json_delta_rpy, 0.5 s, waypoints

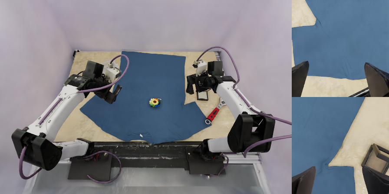R 345 -268 134, 55 26 -80, 36 -93 -5, 76. L 276 208 180, 44 -25 -86, -57 -82 -6, 89. Camera -110 11 855, 48 0 -88, 0 -100 0

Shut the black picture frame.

{"right": {"position": {"x": 23.4, "y": -71.9, "z": 3.9}, "rotation": {"roll": -0.8, "pitch": -4.3, "yaw": -18.9}, "grip": 0.85}}
